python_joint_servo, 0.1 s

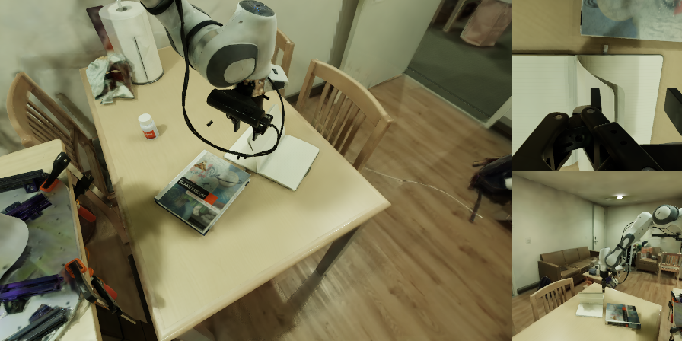R joints -11 42 15 -108 -9 146 -21, 613 62 180, -5 10 -99, -50 86 11, 56. Camera 348 -430 722, 32 52 -79, 86 -51 1
arm.servo_j([-0.188, 0.734, 0.265, -1.884, -0.149, 2.555, -0.368])
arm.gripper.move(0.056)

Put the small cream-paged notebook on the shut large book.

arm.servo_j([0.084, 0.813, 0.088, -1.676, -0.314, 2.519, -0.124])
